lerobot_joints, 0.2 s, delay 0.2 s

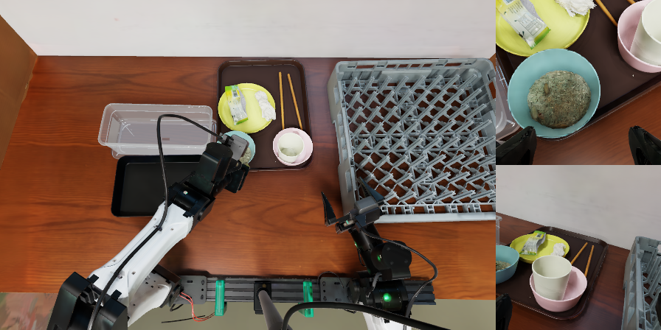R joints 8 0 1 -3 -15 -8, 231 -184 190, 94 35 -3, 35 -92 14, 91. L joints -30 74 44 -15 -2 -1, 319 76 145, 64 -32 -70, -45 -89 -1, 59. Camera 38 35 903, 34 1 -94, 1 -100 -1
{"right_j1.pos": 7.6, "right_j2.pos": 0.0, "right_j3.pos": 1.0, "right_j4.pos": -2.8, "right_j5.pos": -15.1, "right_j6.pos": -7.6, "right_grip.pos": 100, "left_j1.pos": -29.6, "left_j2.pos": 74.3, "left_j3.pos": 43.8, "left_j4.pos": -14.8, "left_j5.pos": -1.8, "left_j6.pos": -1.5, "left_grip.pos": 65}

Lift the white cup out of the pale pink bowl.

{"right_j1.pos": 7.6, "right_j2.pos": 0.0, "right_j3.pos": 1.0, "right_j4.pos": -2.8, "right_j5.pos": -15.1, "right_j6.pos": -7.6, "right_grip.pos": 100, "left_j1.pos": -31.3, "left_j2.pos": 93.3, "left_j3.pos": 69.1, "left_j4.pos": -31.5, "left_j5.pos": 3.5, "left_j6.pos": -2.3, "left_grip.pos": 54}
